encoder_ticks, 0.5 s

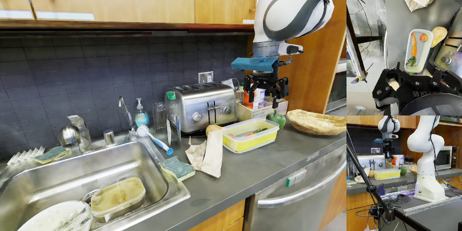R joints -2 -11 4 -142 -6 132 92, 460 2 175, 2 -9 -100, 100 6 1, 87. Camera 80 531 366, 86 -38 -35, -43 -90 -6
2030,1919,2093,437,1975,3551,3096,87

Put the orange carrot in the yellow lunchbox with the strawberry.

2029,1917,2096,439,1996,3536,3088,87
